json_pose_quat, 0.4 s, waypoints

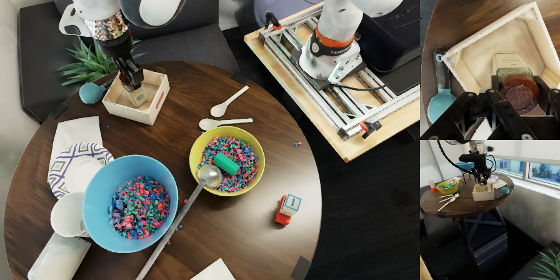R 617 -75 97, -2 2 -100, -23 97 2, 44. Camera 654 431 676, -21 -40 -89, -88 47 -1
{"arm": {"position": [0.617, -0.075, 0.097], "rotation": [0.008, 0.116, -0.993, -0.010], "gripper": 0.044}}

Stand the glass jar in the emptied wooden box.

{"arm": {"position": [0.613, -0.076, 0.092], "rotation": [0.000, 0.124, -0.992, -0.002], "gripper": 0.005}}
